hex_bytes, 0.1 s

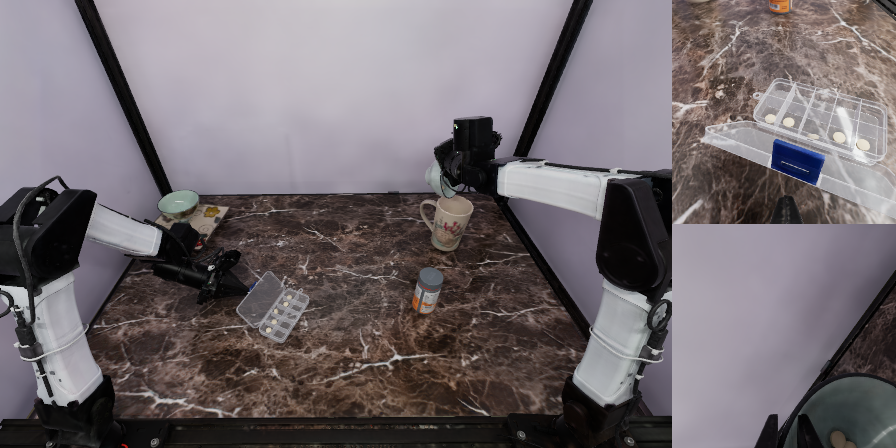R 276 397 726, 8 34 94, 48 81 -33, 14. L -220 608 473, 89 46 -4, -3 -2 -100, 0. Camera 655, -1 65 76, 100 1 0

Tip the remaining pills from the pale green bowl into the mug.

81B80C7F6825819842FFF800800800800800800FFF
